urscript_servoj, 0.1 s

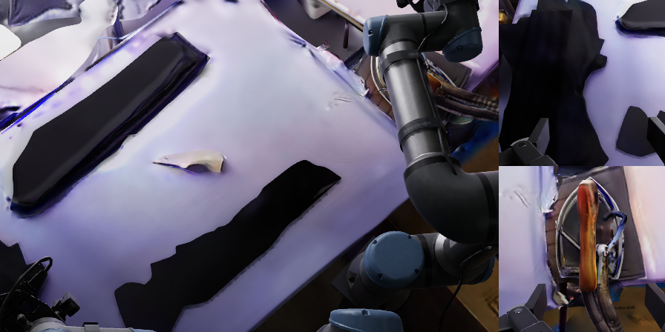R joints -131 -87 -105 -73 87 -40, 262 -691 263, 3 -11 -99, -5 -99 11, 87. L joints -45 -54 -111 -84 71 40, 374 329 417, 47 1 -88, 1 -100 0, 88. Camera -57 245 1720, 26 -28 -93, -73 -69 0
servoj([-2.2951, -1.5116, -1.8314, -1.2763, 1.5154, -0.6918]) # right
rq_move(1) # right
servoj([-0.7831, -0.9457, -1.9378, -1.4618, 1.2459, 0.6979]) # left
rq_move(0) # left

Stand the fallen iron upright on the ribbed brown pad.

halt
